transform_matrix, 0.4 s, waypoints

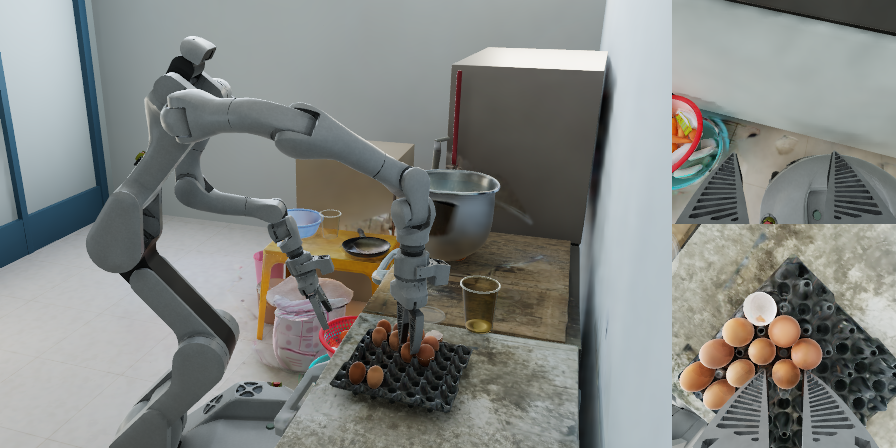R 571 -315 89, 0 1 -100, 45 -89 0, 45. L 332 204 -129, 41 -4 -91, -1 -100 4, 119. Base. Camera 487 -1720 904, -6 94 -34, 100 7 0
right matrix: 0.892 0.452 0.002 0.571 0.452 -0.892 0.006 -0.315 0.004 -0.004 -1.000 0.089; gripper: 0.045
left matrix: 0.912 -0.013 0.410 0.332 0.003 -0.999 -0.038 0.204 0.410 0.036 -0.911 -0.129; gripper: 0.119
base: 0.000 0.000 0.000

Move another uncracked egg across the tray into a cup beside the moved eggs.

right matrix: 0.891 0.454 0.002 0.572 0.454 -0.891 0.003 -0.315 0.003 -0.001 -1.000 0.083; gripper: 0.041
left matrix: 0.912 -0.012 0.411 0.332 0.003 -0.999 -0.037 0.204 0.411 0.035 -0.911 -0.129
base: 0.000 0.000 -0.001
